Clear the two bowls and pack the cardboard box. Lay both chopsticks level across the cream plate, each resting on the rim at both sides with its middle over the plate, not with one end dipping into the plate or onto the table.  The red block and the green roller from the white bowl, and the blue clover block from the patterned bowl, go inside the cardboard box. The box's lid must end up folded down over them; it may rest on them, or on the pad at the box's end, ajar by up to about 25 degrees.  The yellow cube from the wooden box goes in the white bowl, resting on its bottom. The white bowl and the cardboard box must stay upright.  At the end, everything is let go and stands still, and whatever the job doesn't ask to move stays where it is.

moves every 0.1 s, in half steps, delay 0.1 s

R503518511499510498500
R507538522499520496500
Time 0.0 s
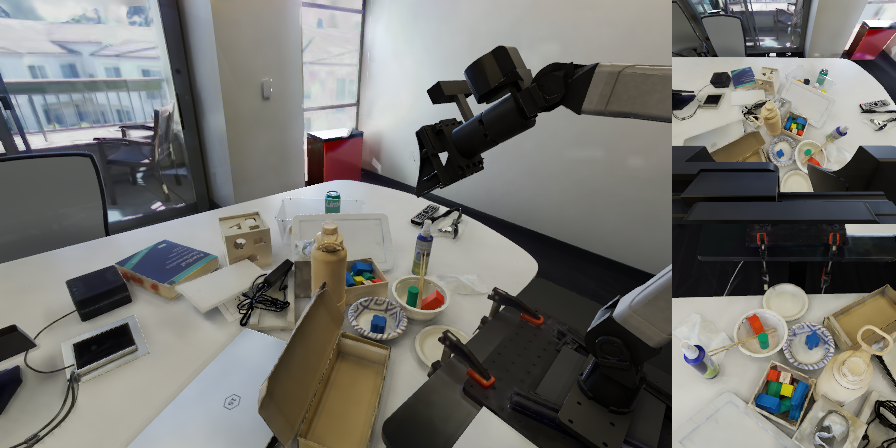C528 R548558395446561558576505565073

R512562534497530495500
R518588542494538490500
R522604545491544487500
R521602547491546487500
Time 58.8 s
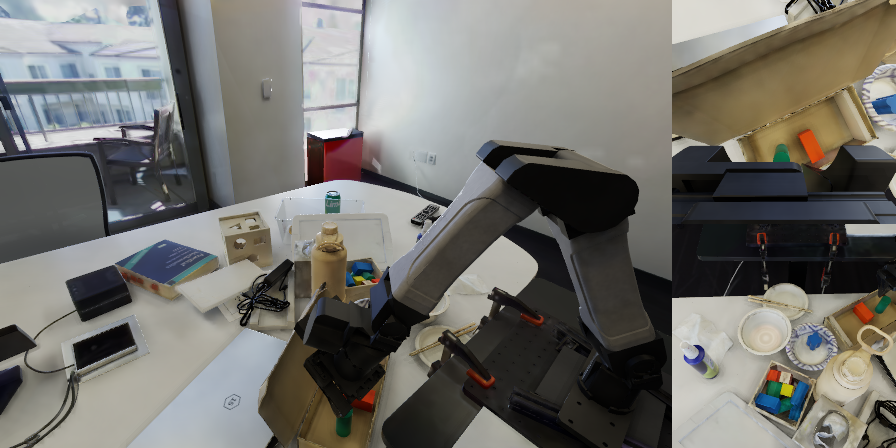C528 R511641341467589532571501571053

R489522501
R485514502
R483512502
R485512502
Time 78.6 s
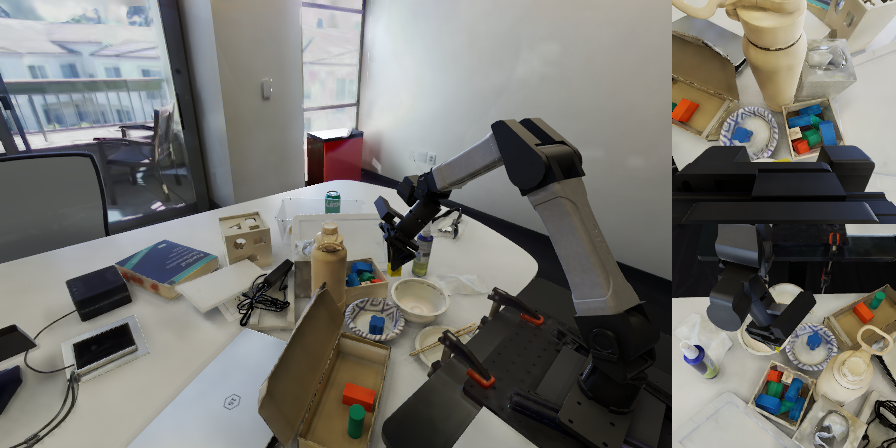C528 R546628429440580496498503600030

R567500478500530484500
R563512481500528484500
R560524484500528485500
R543544492502520490500
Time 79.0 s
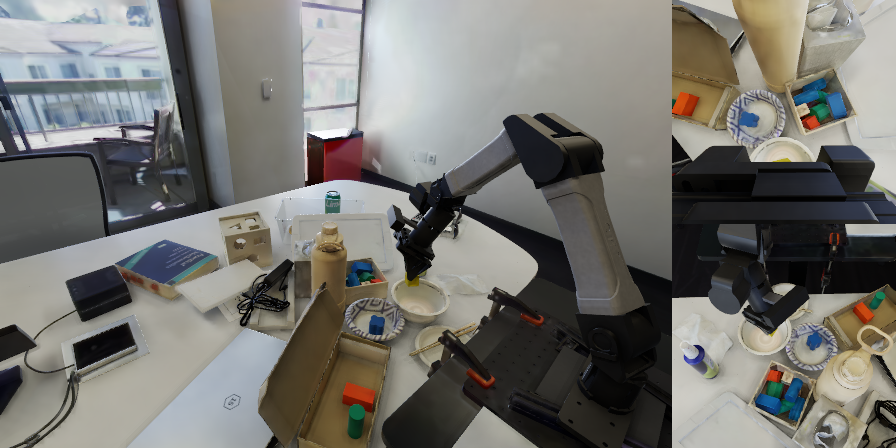C528 R556632423448586500511506599030

R529554501503514495500
R512538511506508500500
R503546513506504501500
R503554505
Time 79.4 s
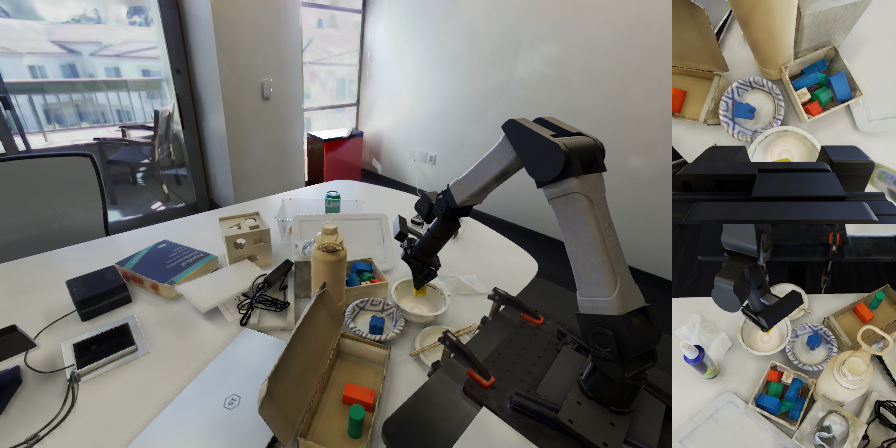C528 R559637423450586505516504599030

R507562498
R508552494
R507544496
R506534500
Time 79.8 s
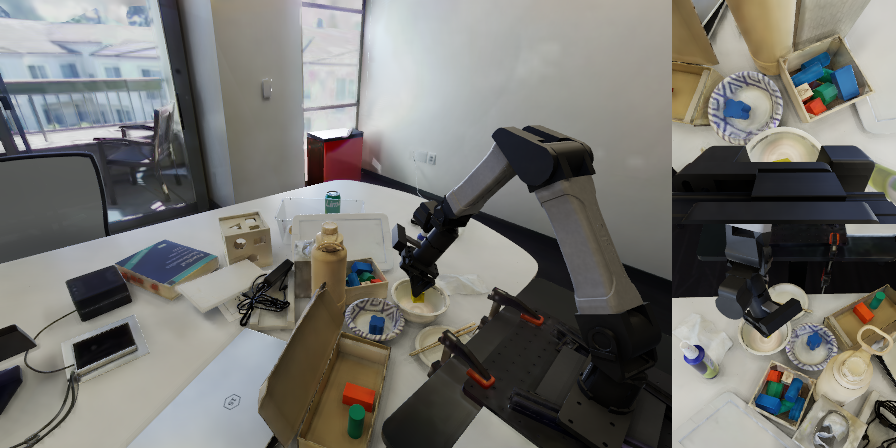C528 R559644423450587504516504599030

R506534500
R507530498
R508532494
R508532492
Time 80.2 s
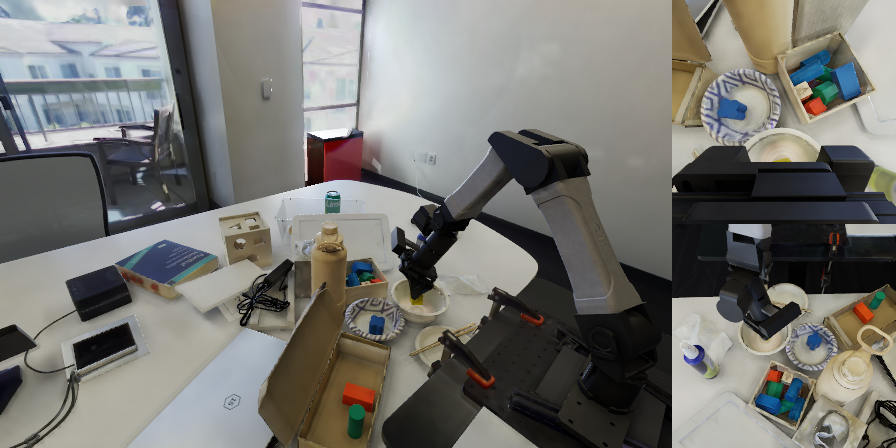C528 R559646424450586506516503599030

R508534492
R508534492
R509528490
R508522492
